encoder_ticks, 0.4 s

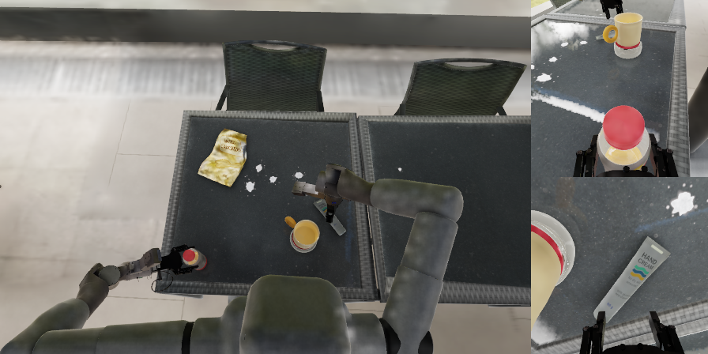R joints 102 24 -140 -89 82 57 17, 394 -211 79, -8 -19 -98, 91 -42 1, 55. L joints -67 92 126 -93 -50 -46 -43, 233 298 117, 24 -88 -42, -97 -26 0, 59. Camera 64 31 1231, 39 1 -92, -2 -100 -2
3213,2318,459,1040,2977,2692,2245,55,1284,3099,3481,990,1479,1523,1556,59

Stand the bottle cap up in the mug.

3218,2328,464,1014,2884,2683,2297,54,1284,3098,3481,990,1480,1522,1557,18
